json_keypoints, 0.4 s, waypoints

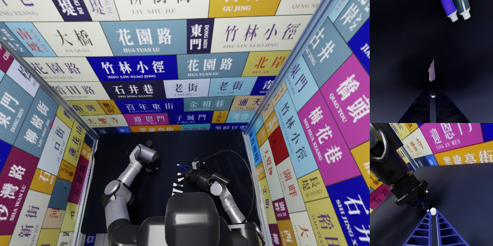R 403 24 140, 60 78 -19, 64 -61 -47, 10. L 436 200 12, 0 0 -100, 93 -36 0, 9. Camera 45 -12 1314, 49 -1 -87, -3 -100 -1
{"right": {"points": [331.5, -69.4, 162.0, 393.9, 33.0, 146.6, 412.9, 15.0, 132.5]}, "left": {"points": [435.9, 199.7, 132.3, 449.9, 194.9, 12.3, 422.5, 205.5, 12.3]}}

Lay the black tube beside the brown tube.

{"right": {"points": [331.3, -69.1, 161.7, 395.6, 31.5, 145.1, 410.8, 17.1, 133.8]}, "left": {"points": [435.6, 199.6, 138.6, 446.8, 195.9, 18.6, 425.2, 204.2, 18.5]}}
